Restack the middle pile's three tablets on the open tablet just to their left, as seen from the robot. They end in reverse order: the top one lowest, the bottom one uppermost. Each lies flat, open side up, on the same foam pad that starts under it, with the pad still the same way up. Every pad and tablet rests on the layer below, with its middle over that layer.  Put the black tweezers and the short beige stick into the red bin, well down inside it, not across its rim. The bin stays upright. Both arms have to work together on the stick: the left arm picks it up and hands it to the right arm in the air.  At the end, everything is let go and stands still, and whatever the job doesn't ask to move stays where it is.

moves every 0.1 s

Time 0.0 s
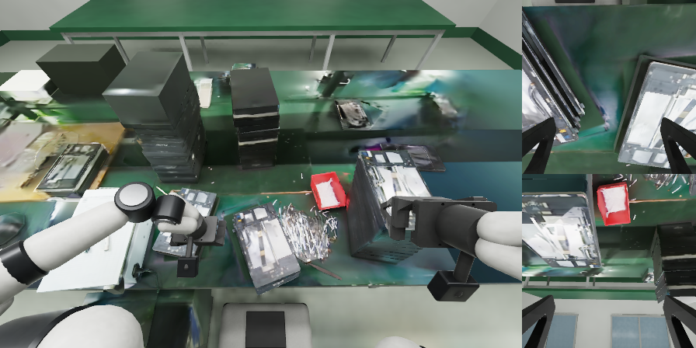C555 R566588292503577564400501503089e605592206 L458648296501600500400501501089e397572241

R500500500500500500460 L500500500500500500460
R500499500500500500460 L499499500500500500460
R500499500500500500460 L499499500500500500460
R500500500500500500473 L499499500500500500461
R500500500500500500489 L500499501500500500477
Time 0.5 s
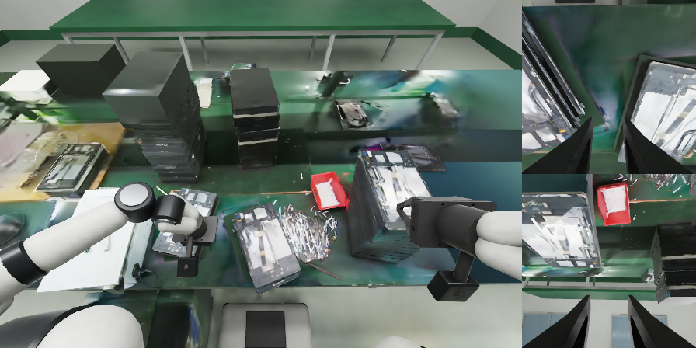C555 R566588292503577564400502503029e605592206 L458648296501600500400501501020e398572241

L500499501500500500492
hold
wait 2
L499501506502499501500e500502501
L496503525506494502500e501510504
L490504550512487503500e503521509
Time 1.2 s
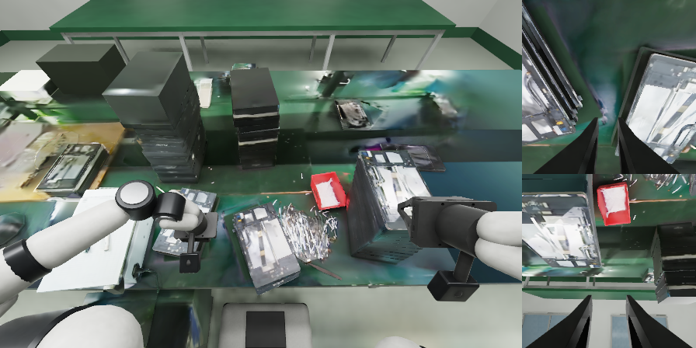C555 R566588292503577564400502503027e605592206 L457648303500600506400500495016e398575243

L484504573518480504500e506531513
L479503582520474504500e509540515
L471500587520468502500e513547516
L460497585520462500500e518551515
L449500573518458498500e522552512
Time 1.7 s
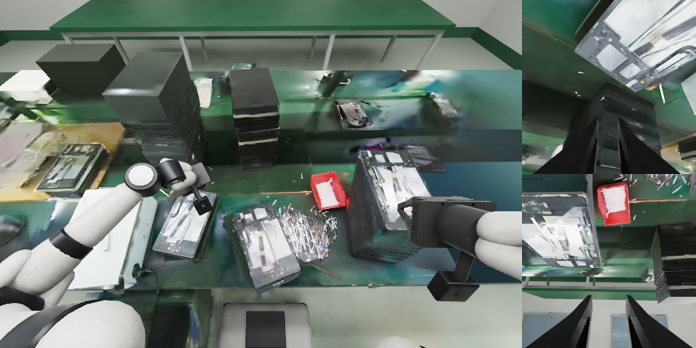C555 R566588292503577564400502503027e605592206 L440646345482591537418507444016e404594249

L443506555514456495500e525551510
L438514536510455493500e528548507
L438523517507456493500e529544505
L445530501503460492500e528538502
L457534490501466492500e525531501
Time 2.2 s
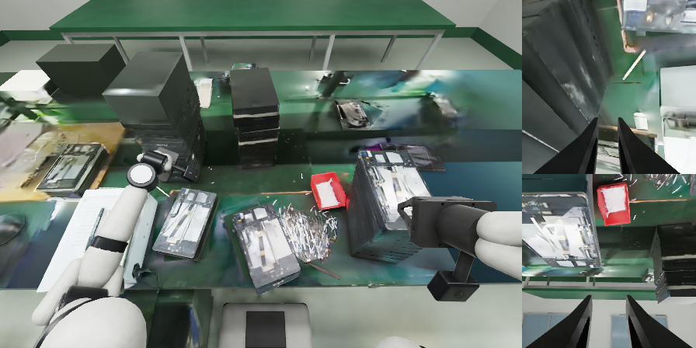C555 R566588292503577564400502503027e605592206 L409652359465589530479524405016e416614252

L469530486499474494500e520523499
L484521488499484496500e513514499
L494510494499493499500e506507500
L498504498
hold
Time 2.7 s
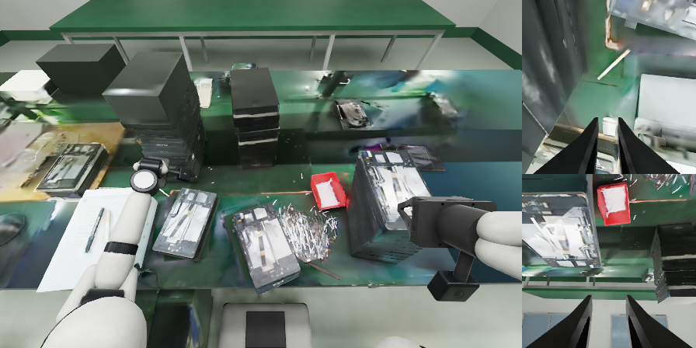C555 R566588292503577564400502503027e605592206 L403659355464590523499524403016e420619252

hold
hold
hold
L498503501499502501500e500500501
L495509504497506502500e501498504
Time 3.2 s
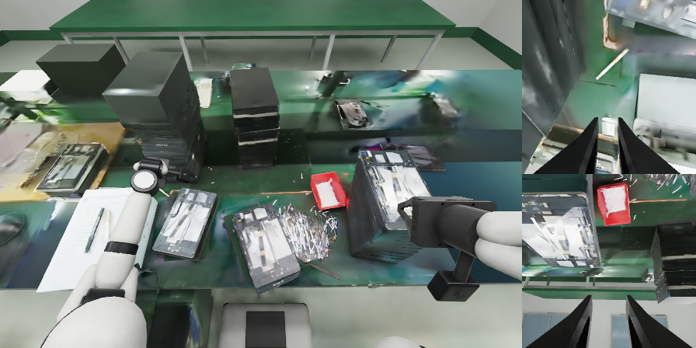C555 R566588292503577564400502503027e605592206 L402661355463590521497522402016e421619253

L492518508495511503500e503496509
L491525510494515503500e504493513
L494531509493518502500e505492515
L499532505492519500500e506491516
L505530501492518498500e506491515
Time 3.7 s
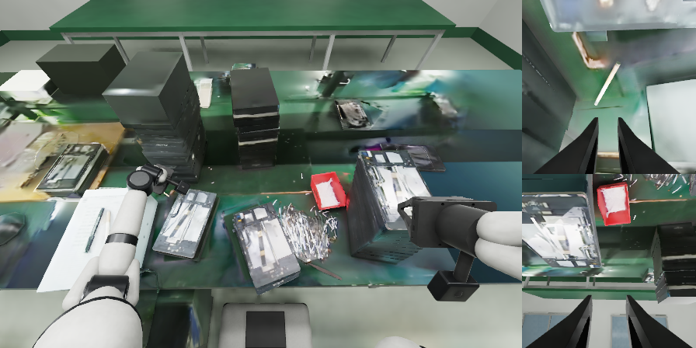C555 R566588292503577564400502503027e605592206 L399676357466592519470508405016e423616258

L508524499493515496500e505492512
L507514499496510497500e503494508
L504504502499504499500e501498503
L502499503
L501498503
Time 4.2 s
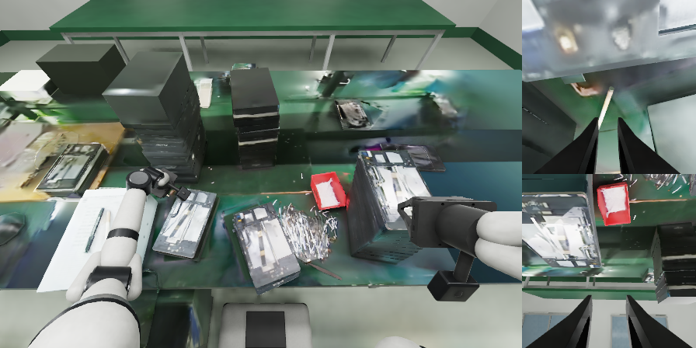C555 R566588292503577564400502503027e605592206 L400681357470594516460503408016e424614261

hold
hold
hold
hold
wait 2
L501502500
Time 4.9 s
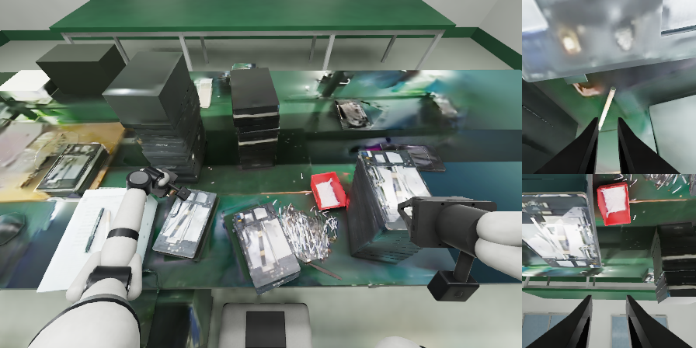C555 R566588292503577564400502503027e605592206 L400681357470594517459504409016e424614262

L501504501
L500506501
L500504502
L500503502
L500503502
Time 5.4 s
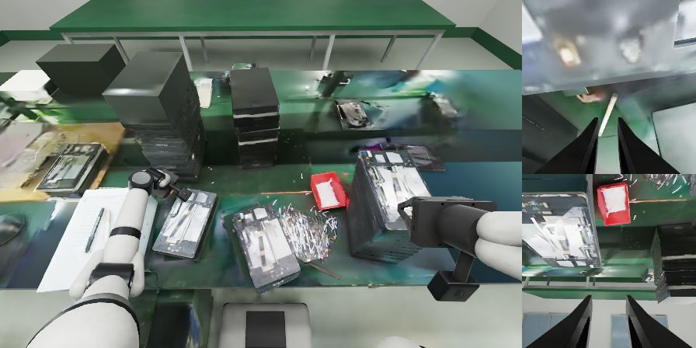C555 R566588292503577564400502503027e605592206 L400683358470594517459504409016e425613263

L499505501
L499505500
L500504501
L500504501
L500504501
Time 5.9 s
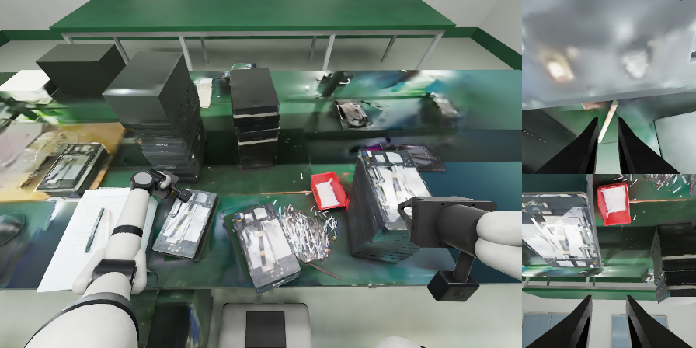C555 R566588292503577564400502503027e605592206 L400685358470594517459504409016e426612264

L500504501
L500503501
hold
L500502501
L500503500
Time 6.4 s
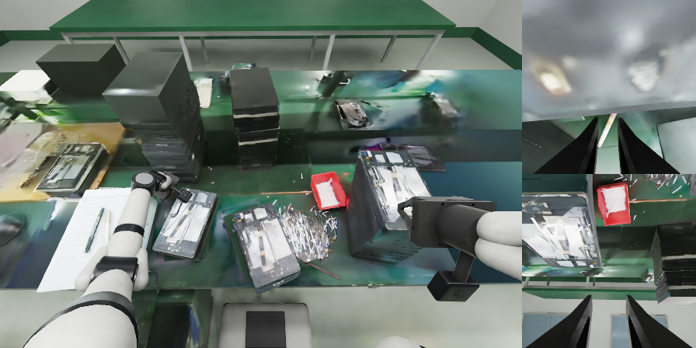C555 R566588292503577564400502503027e605592206 L400687358470594517459504409016e427612266

L500504500
L500503500
L500504500
L500503501
L500503501
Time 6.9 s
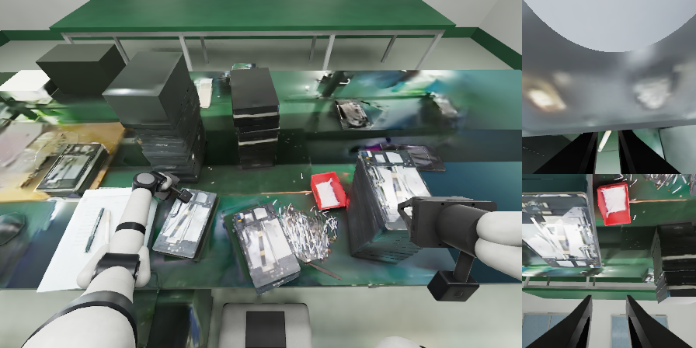C555 R566588292503577564400502503027e605592206 L399688358470594517459504409017e428611267

L500500500
L500500500
hold
L499501499
L499501498
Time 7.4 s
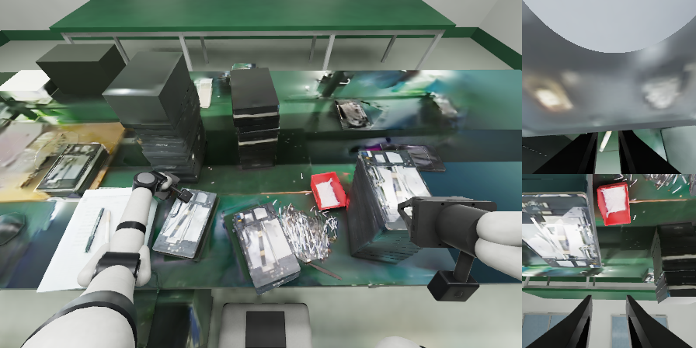C555 R566588292503577564400502503027e605592206 L400688359470594517459504409017e428610267

L499501498
L499502499500500500495
L500503499500500500495
L500502499500500500494
L499502499500500500495
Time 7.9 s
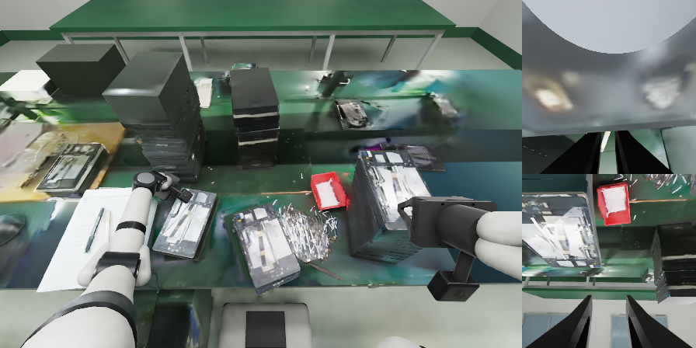C555 R566588292503577564400502503027e605592206 L400688359470594518459504409010e428610267

L500501500500500500495
L499501500
L500501500
hold
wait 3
L500501499500500500496
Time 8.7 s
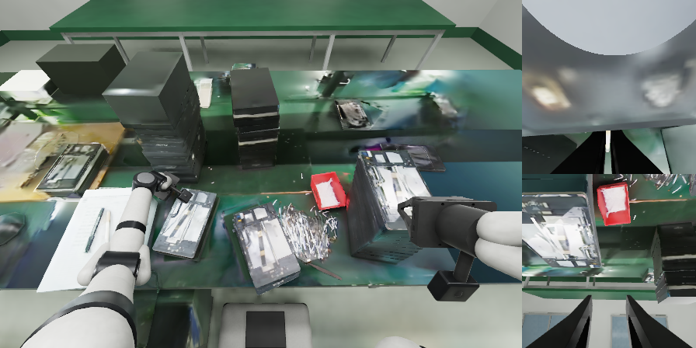C555 R566588292503577564400502503027e605592206 L399688359470594518459504409003e428610267

hold
L501500499
L501498498
L500495498
L500493497499499500506
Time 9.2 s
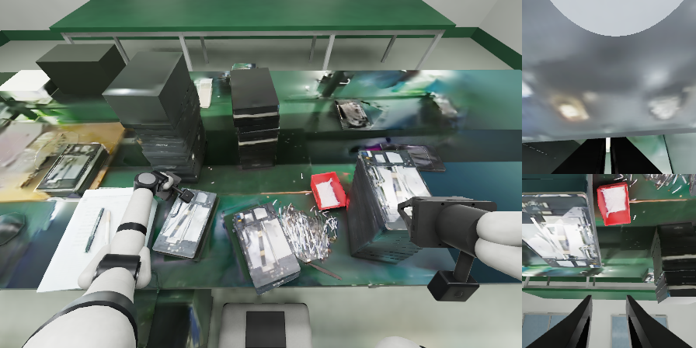C555 R566588292503577564400502503027e605592206 L401687359471594518458504409003e428611266

L496494498
L497497499
L496499499
L498498500
L498498499
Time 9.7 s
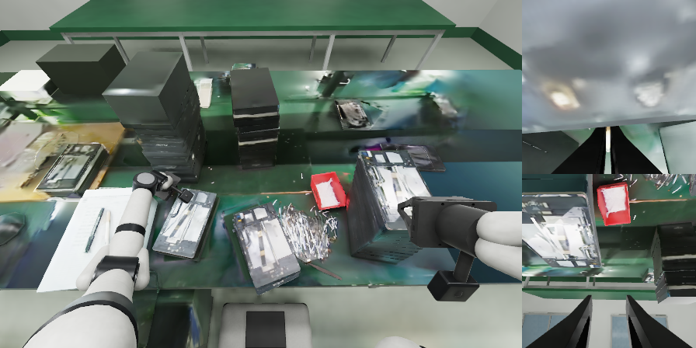C555 R566588292503577564400502503027e605592206 L401687358471594517458504409003e427612266

L498497500
L497498500
L497499499
hold
hold
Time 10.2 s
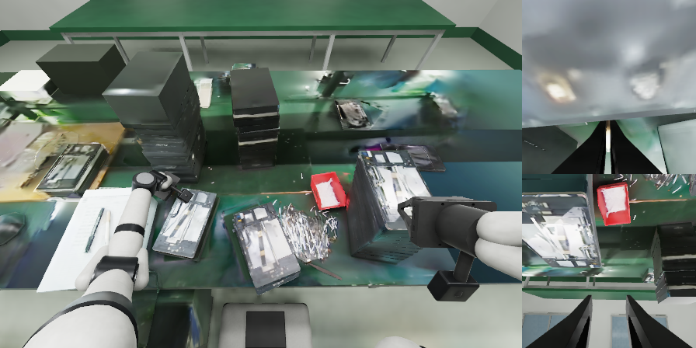C555 R566588292503577564400502503027e605592206 L400687358470594517459503409003e427612265

hold
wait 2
L499497501e498500498
L497488501501500500500e493500495
L495477501502500500500e485499489
L493467500503501501500e479496484
